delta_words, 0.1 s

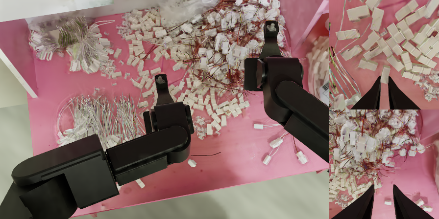R 211 940 402, 0 93 37, 100 1 -1, 29. L 5 1037 314, -3 98 19, 98 0 18, 11. Camera 1053, 0 95 33, 100 0 0

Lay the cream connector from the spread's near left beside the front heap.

R right 0 open 1 L up 28 away 3 tipaway 1 cw 2 close 3
